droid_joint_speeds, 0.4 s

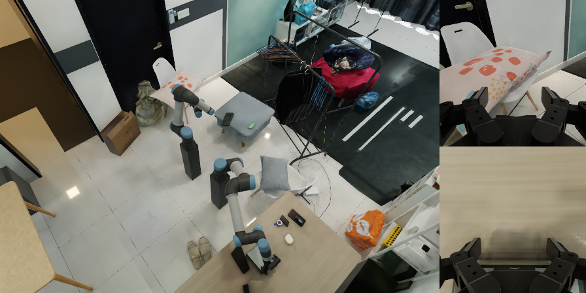R joints -300 -37 46 -123 -77 -25, -299 -1139 778, -2 -46 -89, -100 4 0, 84. L joints -172 -75 130 -32 38 -189, 389 633 700, 46 85 -25, 85 -50 -17, 70. Camera -817 -1176 2728, 39 45 -80, 75 -66 0

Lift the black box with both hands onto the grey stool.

[-0.01, -0.07, 0.06, 0.13, -0.08, 0.03, 0.01, 0.00, 0.00, 0.00, 0.00, 0.00, 0.00, 0.17]
